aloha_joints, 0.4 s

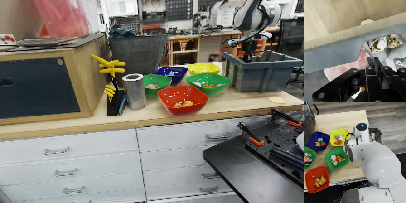R joints -25 16 -2 -129 -5 143 112, 470 -237 94, -7 -1 -100, 71 -71 -4, 7. Camera -98 578 398, 82 -33 -47, -41 -91 -7
[-0.431, 0.287, -0.029, -2.252, -0.091, 2.491, 1.947, 0.08]

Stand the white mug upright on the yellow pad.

[-0.440, 0.222, -0.028, -2.245, -0.093, 2.422, 1.871, 0.00]
